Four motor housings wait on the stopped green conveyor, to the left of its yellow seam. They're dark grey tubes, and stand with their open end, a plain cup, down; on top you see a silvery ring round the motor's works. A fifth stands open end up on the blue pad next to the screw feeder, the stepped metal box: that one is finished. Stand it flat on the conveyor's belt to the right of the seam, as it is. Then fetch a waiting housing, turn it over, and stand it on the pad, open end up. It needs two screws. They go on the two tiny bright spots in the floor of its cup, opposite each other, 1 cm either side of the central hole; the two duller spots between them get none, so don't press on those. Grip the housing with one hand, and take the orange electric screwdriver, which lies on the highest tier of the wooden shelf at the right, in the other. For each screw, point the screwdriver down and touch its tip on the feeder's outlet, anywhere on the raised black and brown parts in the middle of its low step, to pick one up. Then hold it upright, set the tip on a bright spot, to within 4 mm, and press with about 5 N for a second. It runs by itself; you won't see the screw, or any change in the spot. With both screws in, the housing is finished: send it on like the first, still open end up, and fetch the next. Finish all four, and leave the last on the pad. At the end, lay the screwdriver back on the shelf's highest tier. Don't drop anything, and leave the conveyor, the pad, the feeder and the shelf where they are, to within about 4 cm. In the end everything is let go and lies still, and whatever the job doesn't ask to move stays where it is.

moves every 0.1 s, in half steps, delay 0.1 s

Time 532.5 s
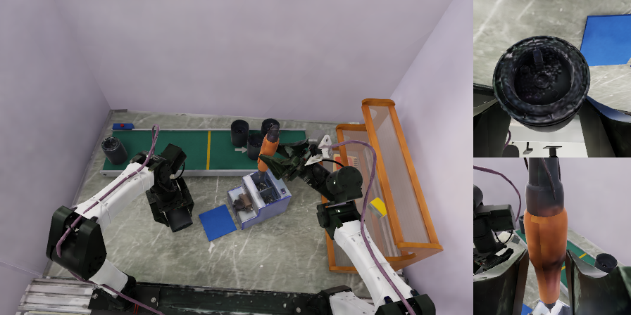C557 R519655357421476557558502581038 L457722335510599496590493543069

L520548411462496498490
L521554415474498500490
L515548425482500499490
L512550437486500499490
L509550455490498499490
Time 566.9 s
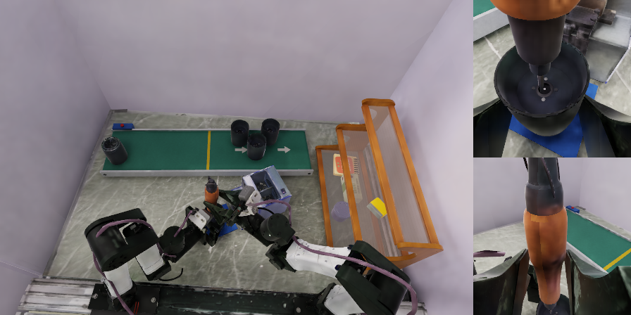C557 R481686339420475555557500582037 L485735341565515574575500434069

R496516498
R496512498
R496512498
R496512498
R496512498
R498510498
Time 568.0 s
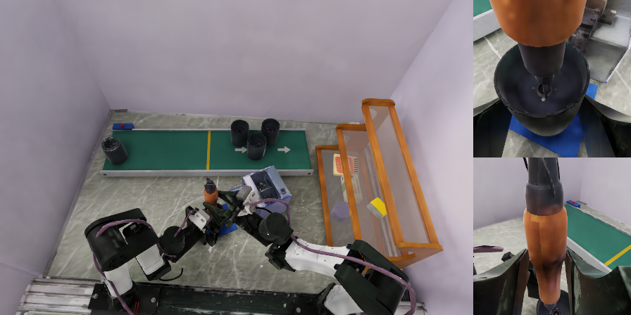C557 R481688339419479555556500583037 L485735341565515574575500434069

R498504502
R494510504
R492512505498500498490
R494510504
R496514504
R496518504498500496490
R498524502496500494490
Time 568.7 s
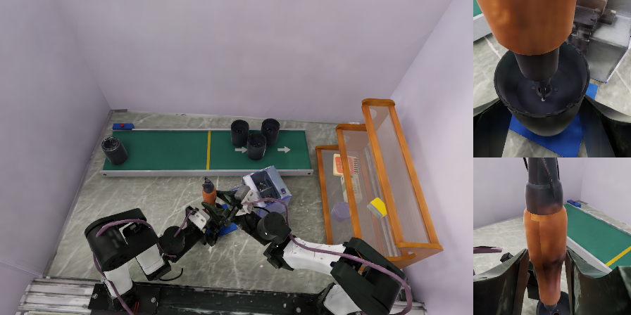C557 R480689339419479555556500583037 L485735341565515574575500434069

R502530500493500490490
R506532498491500491490
R506532498491500491490
R506532498491500491490
R506532498491500491490
R504532498491500491490
R504532498491500491490
R504532498493500490490
R504532498493500490490
R504532498493500490490
R504530498494500492490
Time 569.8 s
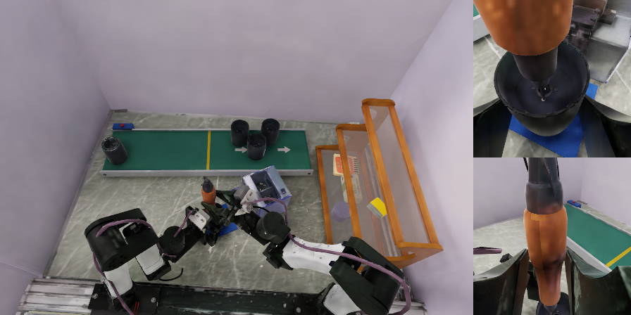C557 R479689339419479555556500583037 L485735341565515574575500434069

R504530498494500492490
R504530498494500492490
R502530498494500492490
R502530498494500492490
R500528500494500492490
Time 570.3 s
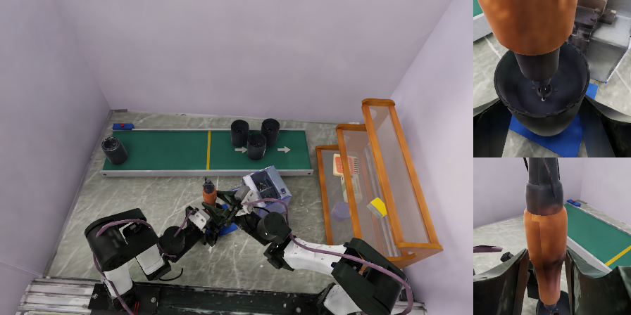C557 R480689339419479555556500583037 L485735341565515574575500434069

R500528500494500494490
R500528500494500494490
R500526502494500494490
R498526502494500492490
R498526502494500492490
R498524502494500494490
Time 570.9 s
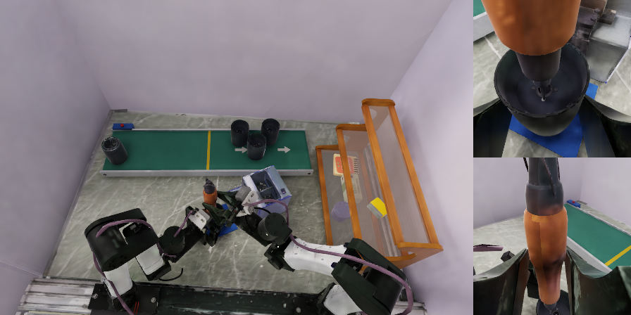C557 R480689339419479555556500583037 L485735341565515574575500434069

R498522502494500494490
R498522502494500494490
R498522502494500494490
R498522502494500494490
R498522502494500494490
R496520500494500494490
R496520500494500494490
R498520502494500494490
R498520502494500494490
R498520502494500494490
R498520500494500494490
R490490507500500502490
R485462511505500508490
R483452513507500512490
R485424511513500515490
R492398506517500523490
R506370496524500529490
R517346487528500534490
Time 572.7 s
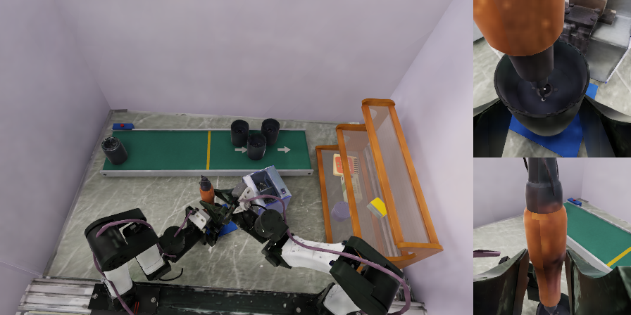C557 R478689340419481555556501583037 L485735341565515574575500434069

R519346485530500534490
R517348485530500536490
R515348487532500538490
R513348487533500540490
R513348487533500540490
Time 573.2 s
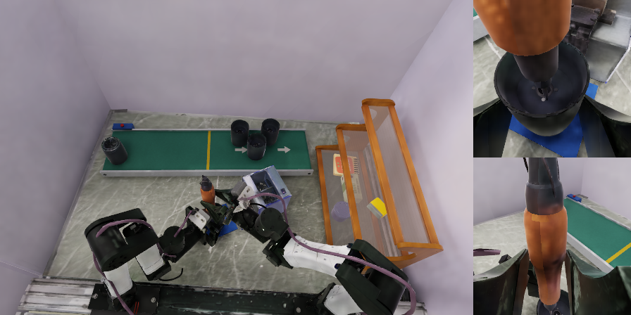C557 R479689340419484556556501583037 L485735341565515574575500434069

R513348487533500540490
R513350489533500540490
R511352489535500540490
R511352491535500540490
R513354489537500542490
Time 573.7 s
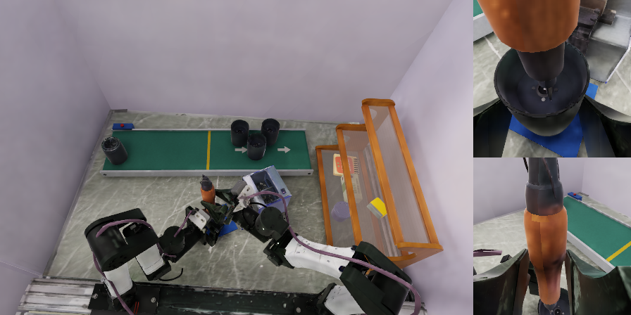C557 R479688340418485556556502583037 L485735341565515574575500434069

R529348476539500544490
R544350463539500544490
R544366463535500540490
R559374482528502530490
R568392504519502521490
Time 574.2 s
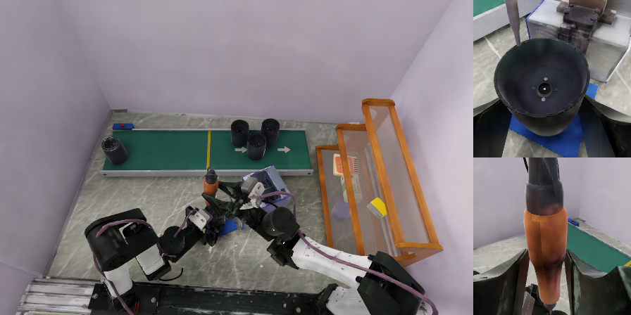C557 R482671338421469554556500583037 L485735341565515574575500434069

R574410521511502511490
R581422539506504506490 L500476502
R579434543504502502490 L498452504
R571448540502498500490 L498438506
R567462538502496498490 L493452516493504508490
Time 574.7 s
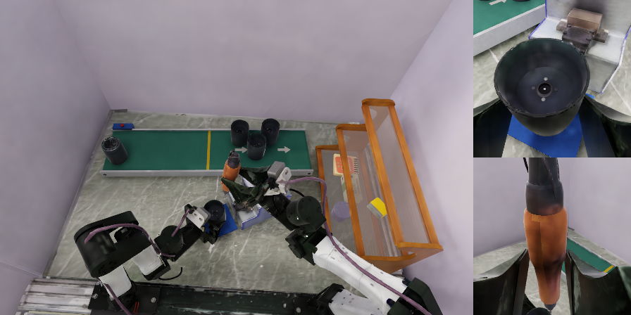C557 R496658343424469556559501581037 L485726342566506575575498434069

R564470536502496498490 L490486527481508523490
R566472536502496498490 L490508537476512532490
R548470523506496500490 L495532522474514534490
R550466525510496501490 L500542526474520534490
R552466527512496499490 L498552538472522534490
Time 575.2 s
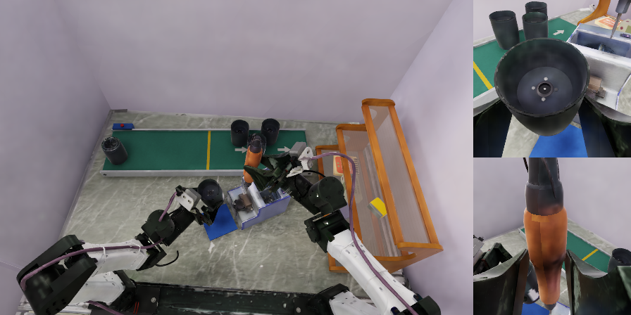C557 R510659352423479560560506580037 L483706350566496575575497434069

R564466534512496497490 L496542556474524532490
R554468533514498499490 L497536546478520525490
R529472522514498501490 L503546544478524525490
R503482512514494503490 L503558548477526523490
R495488510512494503490 L500558564477528523490
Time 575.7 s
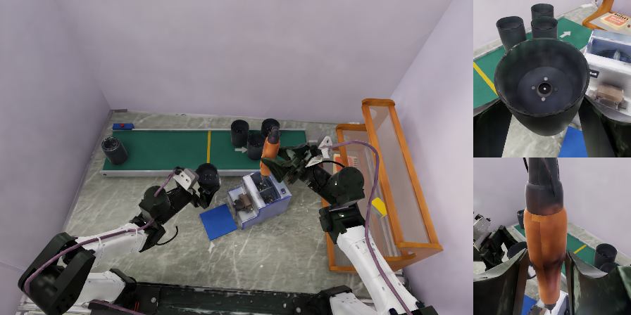C557 R520656355422481560560506580037 L481703362571501571571499429069

R499486514514500503490 L495552554479522519490
R501484518514502503490 L499548552481522517490
R503482518516504503490 L505546552481526515490
R503480516516504503490 L504548568481526515490
R503474510518504505490 L499550554479522515490
